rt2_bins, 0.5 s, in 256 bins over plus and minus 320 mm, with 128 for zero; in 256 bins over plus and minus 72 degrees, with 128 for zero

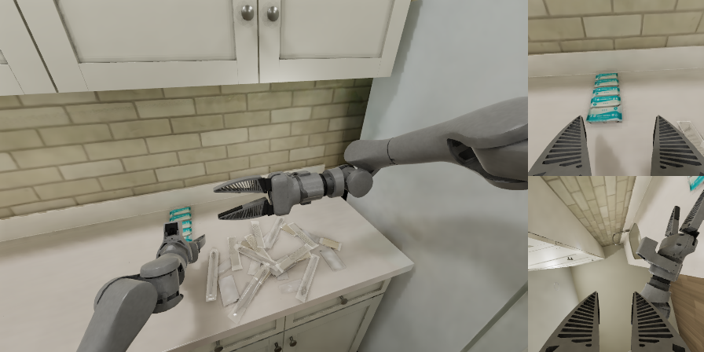R 443 122 353, -26 96 -2, -23 -8 -97, 57. L 574 300 86, 81 23 -55, 26 -96 -2, 115. Base. Camera 52 22 651, 86 1 -50, 1 -100 -1

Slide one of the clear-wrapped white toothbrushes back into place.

0 128 128 128 128 128 128 132 116 92 117 124 135 118 9 128 128 128
